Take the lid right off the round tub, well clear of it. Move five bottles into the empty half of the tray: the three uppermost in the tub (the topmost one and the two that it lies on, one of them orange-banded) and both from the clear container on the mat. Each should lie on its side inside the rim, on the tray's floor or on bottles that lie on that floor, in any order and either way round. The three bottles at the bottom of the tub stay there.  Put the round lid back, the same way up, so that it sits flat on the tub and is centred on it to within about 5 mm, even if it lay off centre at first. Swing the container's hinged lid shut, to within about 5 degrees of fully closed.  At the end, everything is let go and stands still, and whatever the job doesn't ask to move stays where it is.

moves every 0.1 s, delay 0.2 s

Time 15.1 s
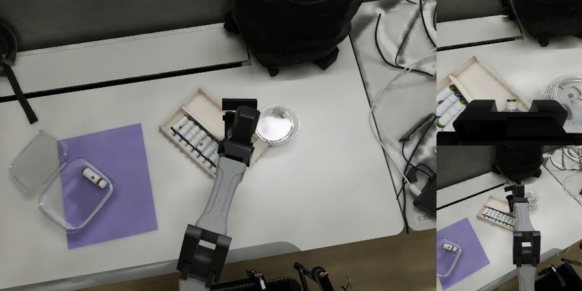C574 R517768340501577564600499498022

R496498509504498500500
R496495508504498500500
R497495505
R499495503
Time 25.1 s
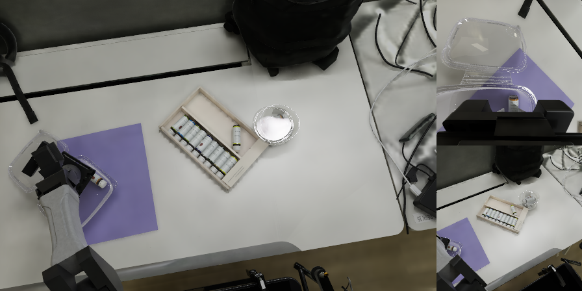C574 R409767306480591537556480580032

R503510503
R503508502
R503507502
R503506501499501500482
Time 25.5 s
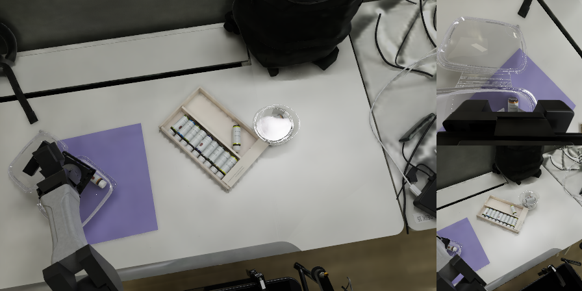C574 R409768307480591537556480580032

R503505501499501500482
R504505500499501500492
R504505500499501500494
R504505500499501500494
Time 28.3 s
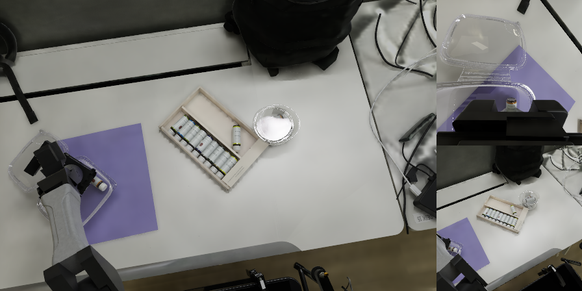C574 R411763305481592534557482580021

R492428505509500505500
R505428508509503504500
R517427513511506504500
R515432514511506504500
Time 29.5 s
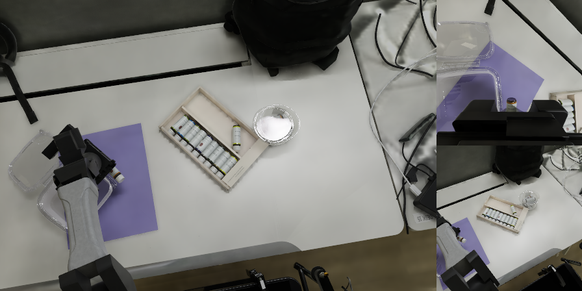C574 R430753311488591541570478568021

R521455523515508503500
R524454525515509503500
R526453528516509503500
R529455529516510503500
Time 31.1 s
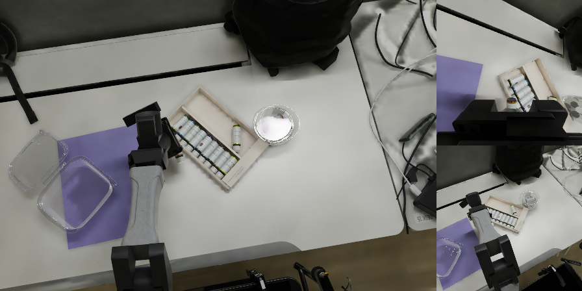C574 R475757327510583555591470530021

R526467531513509499500
R528469529512509499500
R529470529512509499500
R532470530512510499500
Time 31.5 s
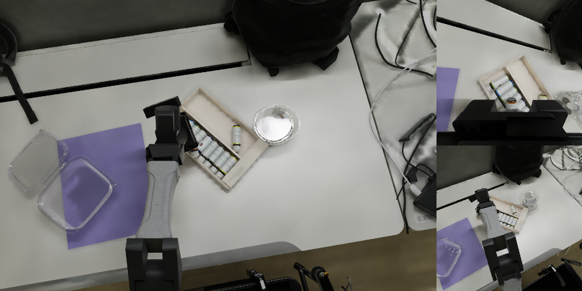C574 R486758333516581557593468518020

R524469524511508499500
R527470523510509499500
R528471523510509499500
R521469523510507499500
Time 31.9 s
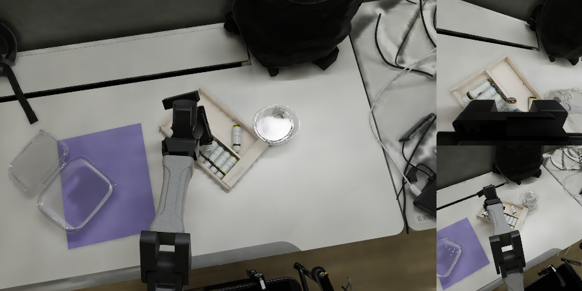C574 R497759338522578559594468508020

R520471518508507499500
R519471515507507499500
R516472516507506499500
R513473514506505499500
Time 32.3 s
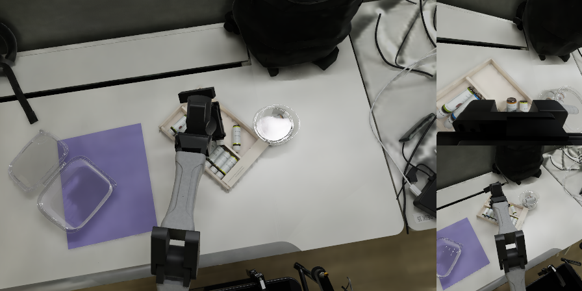C574 R505760343527575560594467498020

R509481510504504499500
R505487508503503499500
R500491505
R496491504
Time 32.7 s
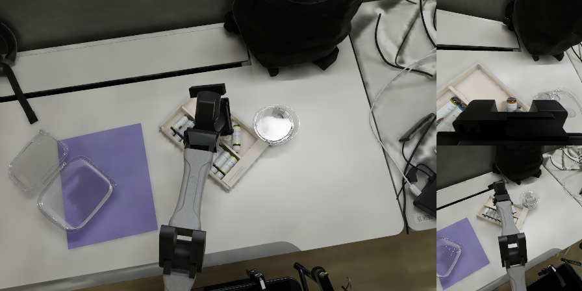C574 R511762346530574560594467493020

R495487506503500499500
R496483508504500499500
R495483508504500499500
R495486508504500500500
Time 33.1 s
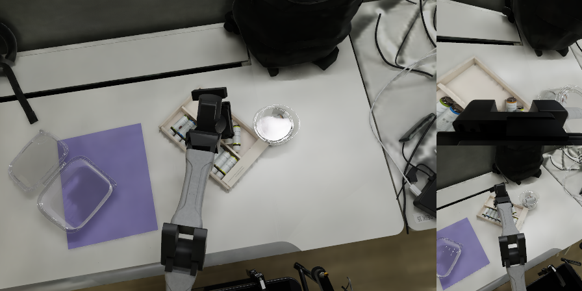C574 R511767345531575558594467493020

R495489507503499500500
R495491507503499500500
R495493507503499500500
R494494507503499500500
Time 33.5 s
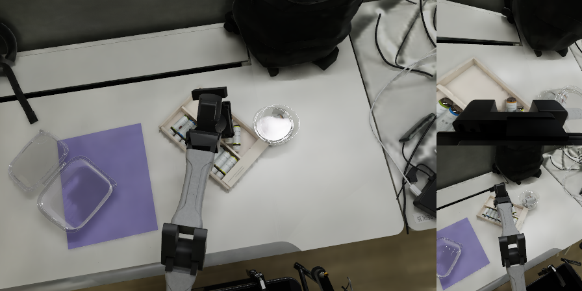C574 R511767345531575559594467493020

R494494507503499500500
R494494507503499500500
R494494506503499500514
R494494506503499500512
R494495506503499500510
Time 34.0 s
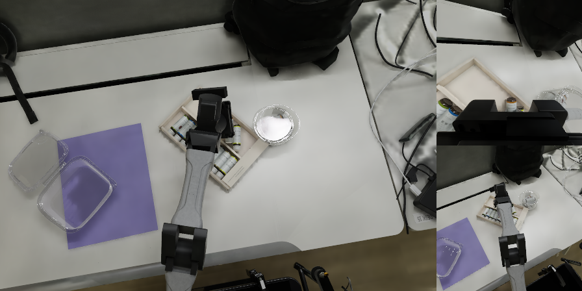C574 R511767345531574559594466492022

R495494503
R495495502
R496495501
R497495500
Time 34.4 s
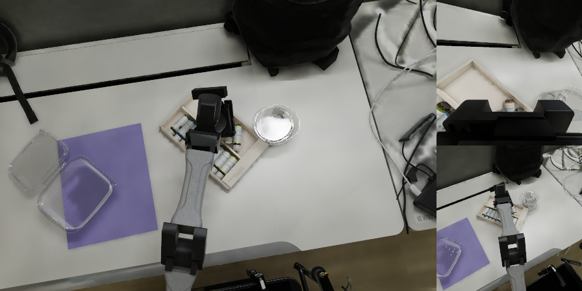C574 R512767346533573560593466491032

R497495500
R497495500
R498495499
R498495499
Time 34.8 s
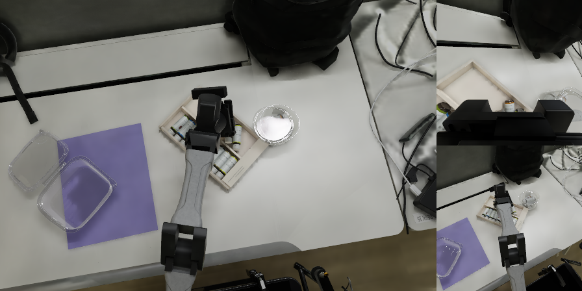C574 R511767347533572561593466491032

R498496499
R498496499
R499496499
R500495499
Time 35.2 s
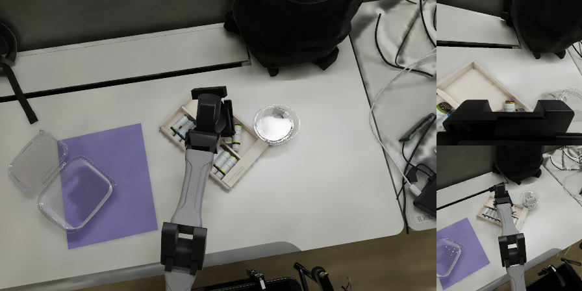C574 R511767347532573561594466491032

R502494500
R504492502
R504492502
R504492502
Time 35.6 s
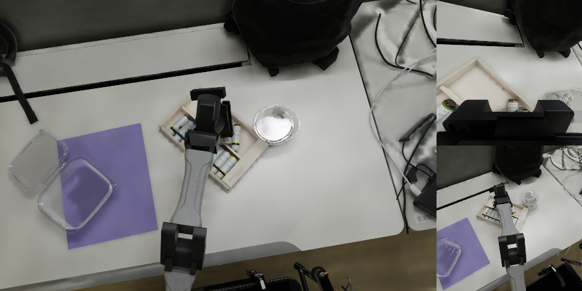C574 R510768346530574560594468493032

R504493502
R503487503
R503482504503501498500
R501471507505501498500
R499465509507500498500
R496453509508500498500
R492442510509500498500
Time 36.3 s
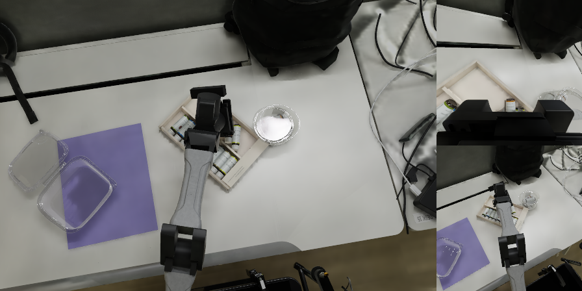C574 R510764346531574560594467492032

R490443507510501500500
R488449505510502502500
R493465501510504505500
R499478502512505507500
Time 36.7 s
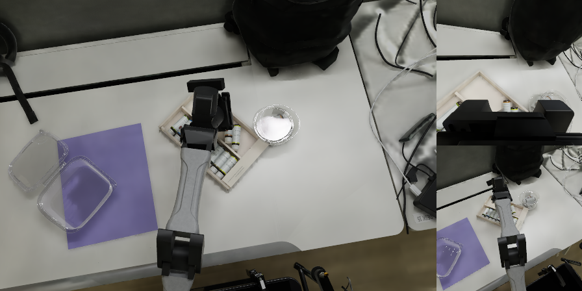C574 R508749346531570564594467490032

R504492502514507509500
R505497504516507511500
R509495506519508513500
R512489508522510514500
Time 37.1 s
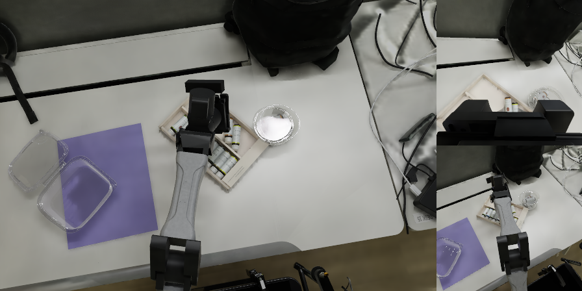C574 R507747343530569566595475483032

R513483509526511515500
R512479511528511516500
R511478511529511517500
R511479512530511517500
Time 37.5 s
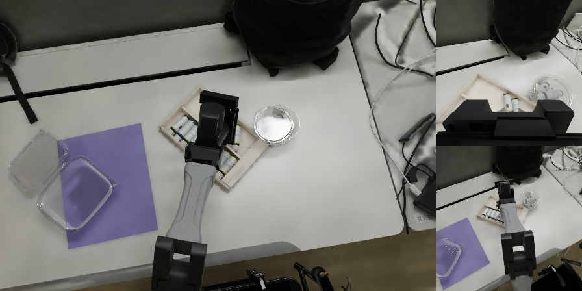C574 R511751339530565570594490468032

R511481510529512518500
R511481508529512518500
R510481507528511518500
R510480506528511518500
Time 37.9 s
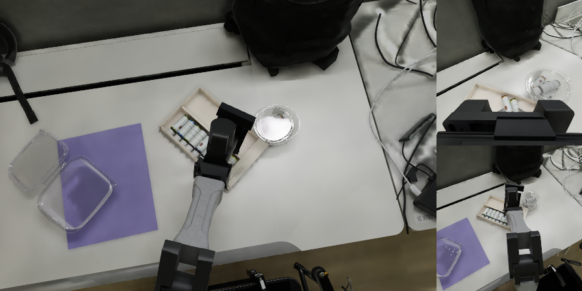C574 R514752337531556577588513455032

R511478506529511517500
R511478505529511517500
R512477504529511517500
R512477503528511517500
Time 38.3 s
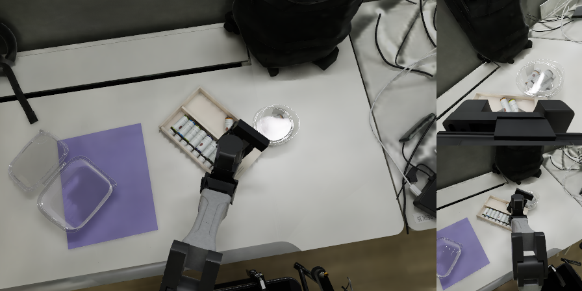C574 R517753335534546582577536448032

R512477502528512517500
R512478501528512517500
R512481499527512517500
R514484497527512517500
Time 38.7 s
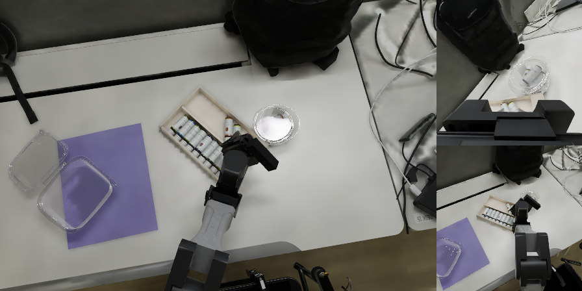C574 R520753333538536585562559448032

R516489495526513517500
R517495493525513518500
R516502491523513518500
R514509489521513519500
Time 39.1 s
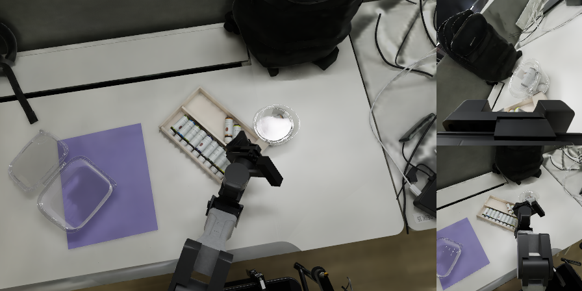C574 R523747332543523587544579457032

R514512488520513519500
R515510487521514519500
R515508487521513518500
R515506487519512516500
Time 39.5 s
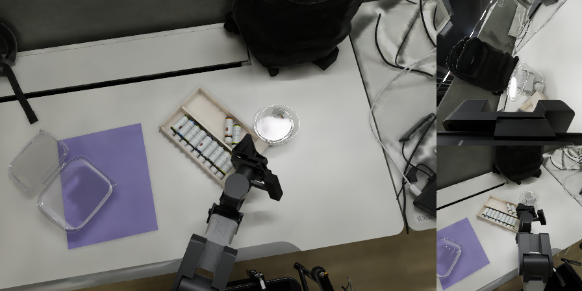C574 R526749329551517585524592468032

R514506489517511513500
R513506489515510512500
R511507489514509512500
R510509489512508511500
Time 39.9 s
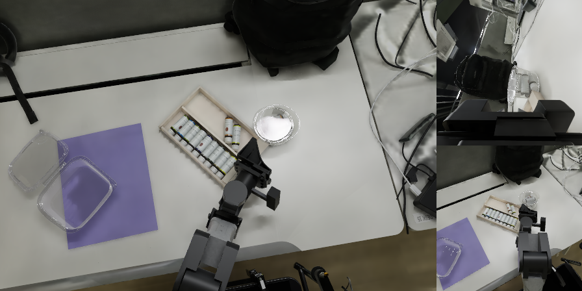C574 R530749327558512581508598481032

R509510489510507509500
R507512489508506507500
R505512491506504505500
R504512492504503503500
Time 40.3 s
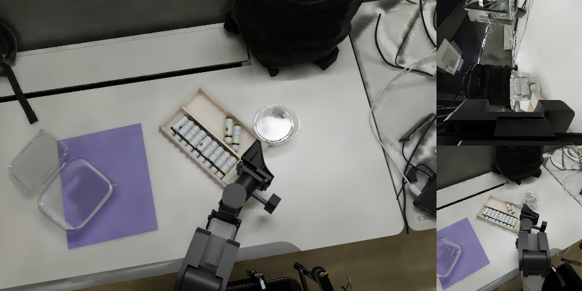C574 R532748326562509578497599490032

R503512493502502502500
R502512494
R502513494
R502512495
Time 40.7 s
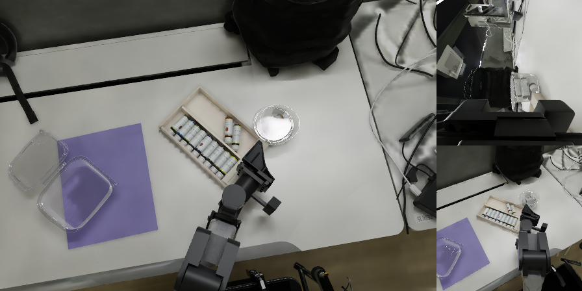C574 R532748325563508577495600493032

R502509496
R502502498
R501496500
R500496501
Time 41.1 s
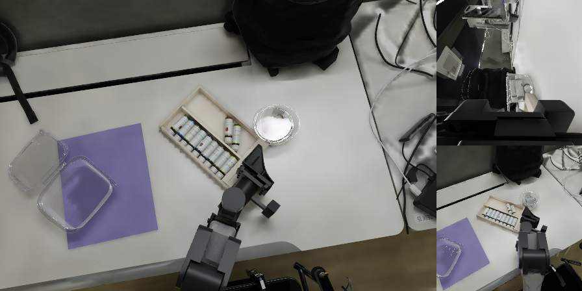C574 R533752324564510576494600492032

R499498501
hold
hold
R502500503
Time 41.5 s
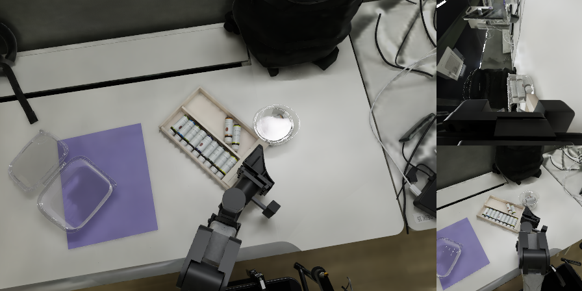C574 R533751324564509576494600494032

R504500505
R508500509
R511500512
R510503512
R508507511
R505510510496498501500
R504510511496498501500
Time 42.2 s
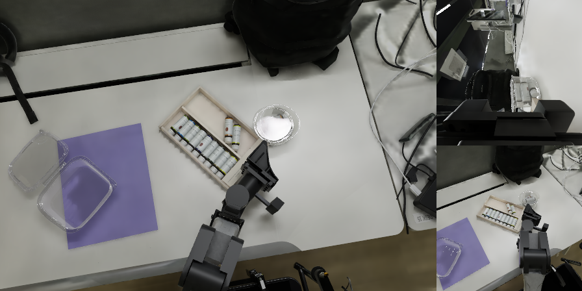C574 R536749327565505576495600497032

R504510510496498501500
R503509510497498500500
R503509510497498500500
R501509508497498501500
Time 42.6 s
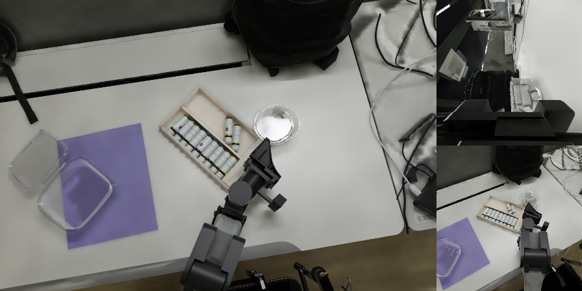C574 R538749329565506575495600496032

R500508506496498501500
R499507504496498501468
R499506504497498500468
R499505504497498500482
